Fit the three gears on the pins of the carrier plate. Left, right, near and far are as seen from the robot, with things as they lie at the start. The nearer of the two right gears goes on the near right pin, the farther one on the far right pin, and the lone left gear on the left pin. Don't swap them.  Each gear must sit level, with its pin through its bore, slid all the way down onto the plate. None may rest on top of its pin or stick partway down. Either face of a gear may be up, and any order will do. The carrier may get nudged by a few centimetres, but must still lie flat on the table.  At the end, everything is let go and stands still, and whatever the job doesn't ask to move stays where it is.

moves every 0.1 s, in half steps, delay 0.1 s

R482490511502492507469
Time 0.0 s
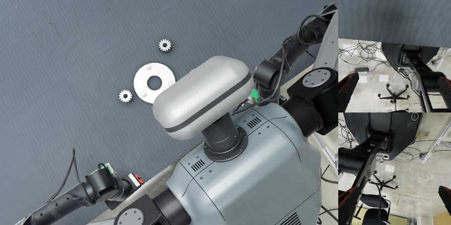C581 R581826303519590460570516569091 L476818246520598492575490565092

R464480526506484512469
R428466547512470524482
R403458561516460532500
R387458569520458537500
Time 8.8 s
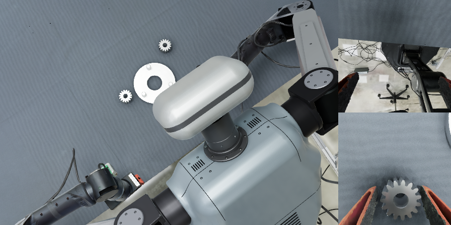C581 R524838319469594485455499589045 L476818246520598492575490565092

R500502500500500500486
R500502500500502500486
R500502500498502499486
R500482500
R500460500
R491424508
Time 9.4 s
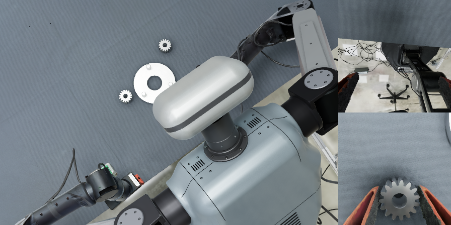C581 R525837319470594485456501590042 L476818246520598492575490565092

R479394512501498506490
R444420543504496508490
R414458566506496509490
R402484579505500506490
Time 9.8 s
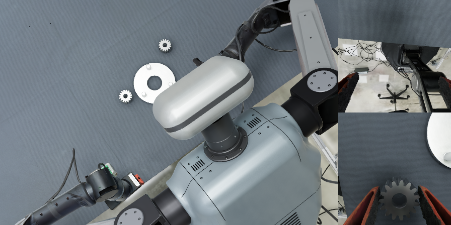C581 R521824322471594483456503590042 L476818246520598492575490565092

R403490578
R426500550
R450508528
R475510504
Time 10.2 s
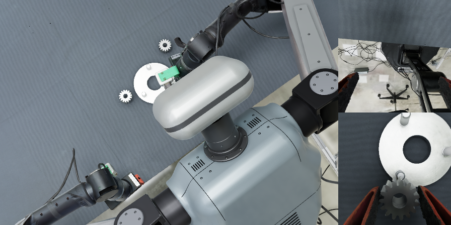C581 R506825336469594486457500590042 L476818246520598492575490565092

R485508494
R490504493
R491502496
R491498496
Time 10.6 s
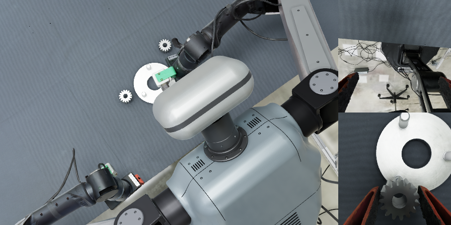C581 R505827335470594485456501590042 L476818246520598492575490565092

R492496497
R492496497
R494496498
R494494498
R495496496
R496496499
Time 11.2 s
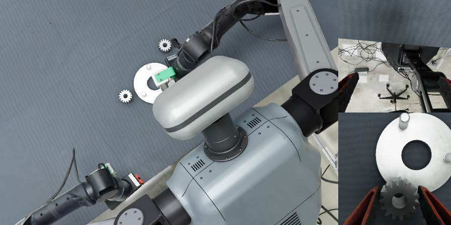C581 R504827335469594485456500590042 L476818246520598492575490565092

R497496500
hold
hold
hold
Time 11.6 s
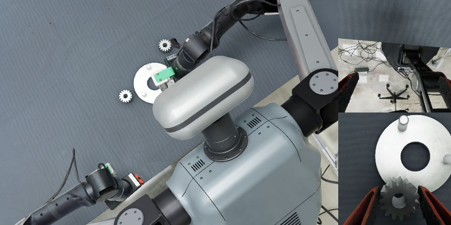C581 R504827335469594485456500590042 L476818246520598492575490565092

hold
R498504499
R495506496
R496506495
R499506492
R499508494
R501510496
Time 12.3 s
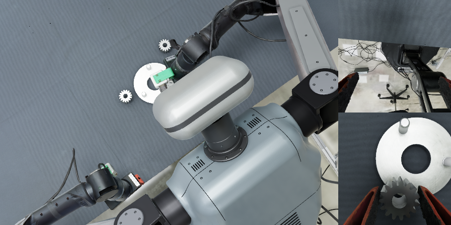C581 R503827334468594485456500590042 L476818246520598492575490565092

R500510497
R501510496
R501510496
R502510497
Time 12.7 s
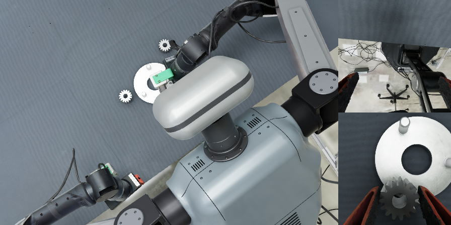C581 R503828334469594485456500590042 L476818246520598492575490565092

R502512497
R501512498
R502514497
R502514497
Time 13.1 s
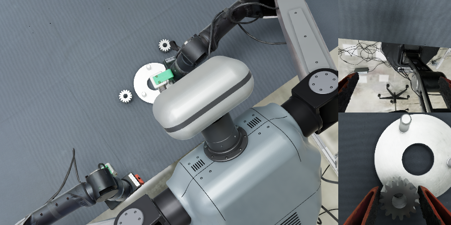C581 R503830334469594485456500590042 L476818246520598492575490565092

R502516497
R501512496
R501512496
R501512496
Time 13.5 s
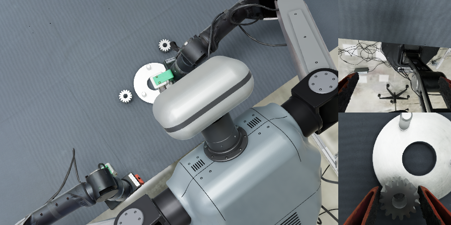C581 R503832334469594485456500590042 L476818246520598492575490565092

R502514497
R502512497
R502512497
R501514496
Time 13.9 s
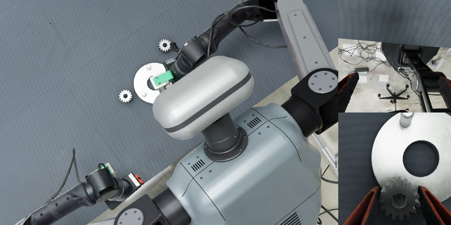C581 R503834334469594485456500590042 L476818246520598492575490565092

R501516496
R501512496
R502506497
R502504497
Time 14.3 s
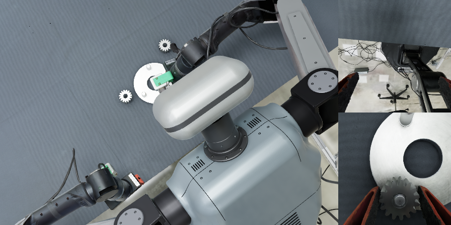C581 R503836334469594485456500590042 L476818246520598492575490565092

R502504497
R502502497
R502502497
hold
R501502498500500500519
R501502498500500500519
R501502498501500498515
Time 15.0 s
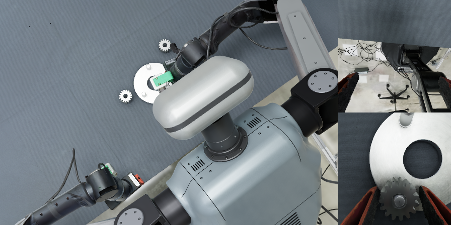C581 R502836334468594485456499590051 L476818246520598492575490565092

hold
hold
hold
hold
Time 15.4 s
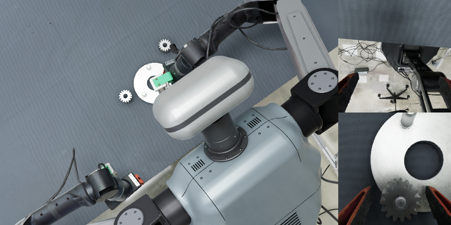C581 R502836334468594485456499590060 L476818246520598492575490565092

R502480501
R500458500
R496430519500504500500
R490414540502508501500
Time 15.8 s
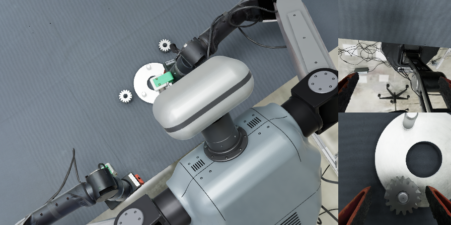C581 R503832333470594484456501590060 L476818246520598492575490565092

R485438581503510502500
R482470609505512504500
R486494624504518501500
R488500621503518500500
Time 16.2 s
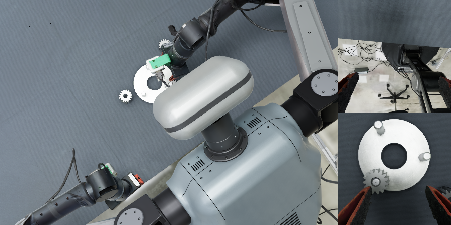C581 R500823346468594486461500592060 L476818246520598492575490565092

R489510606502514501500
R490520592500514500500
R494522562500510500500
R497518538500506500500
